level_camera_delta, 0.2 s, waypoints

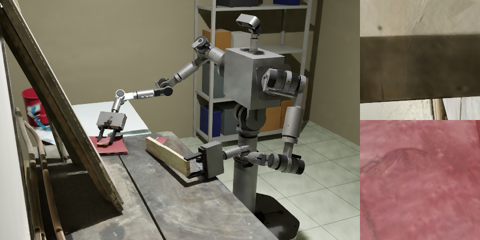R -392 806 1891, -20 64 -74, -97 1 26, 58. L 37 755 1484, -86 7 -50, 11 99 -5, 72. Camera 834, 0 34 94, 100 0 0

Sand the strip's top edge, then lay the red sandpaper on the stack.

R500497500501501500497 L500502504501501500459
